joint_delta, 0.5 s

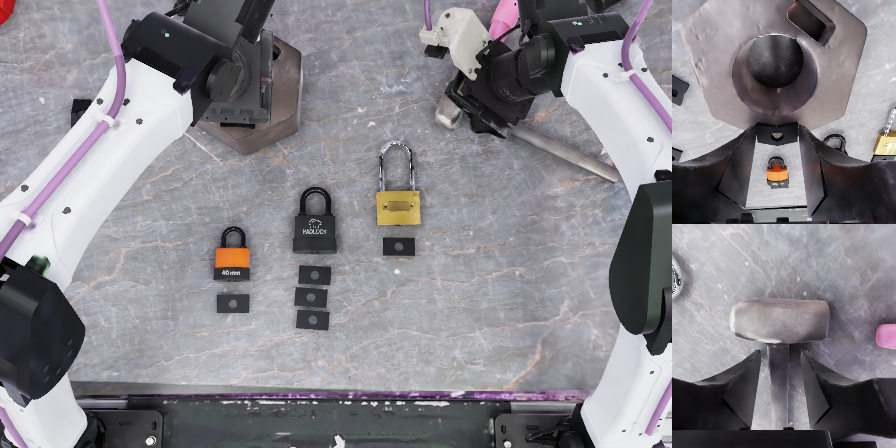R joints 8 126 93 -46 -22 -53, 427 -199 19, 11 40 -91, 90 -43 -8, 42. L joints -27 119 100 -54 -9 -23, 400 114 97, 32 -1 -95, -4 -100 -1, 42. Camera 142 -6 851, 15 0 -99, 1 -100 0

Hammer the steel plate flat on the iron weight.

R500500498502499500458 L500500500500500500517
